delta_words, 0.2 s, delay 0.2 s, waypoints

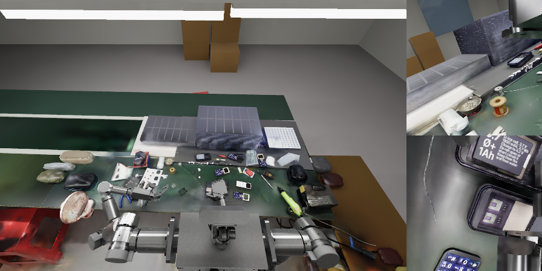R 104 1211 425, 10 99 -6, -36 -2 -93, 60, tips -59 -57 142, -75 -126 141, -50 -143 139, -5 -90 64. L -361 1101 452, 2 35 94, 100 -1 -1, 129, tips -62 47 147, -95 192 126, -74 219 119, -11 105 32. Camera 1220, 0 78 62, 100 1 0

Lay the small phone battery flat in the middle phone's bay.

R right 0 tipaway 0 open 4t500500500m500500500r500500500 L right 0t500500500
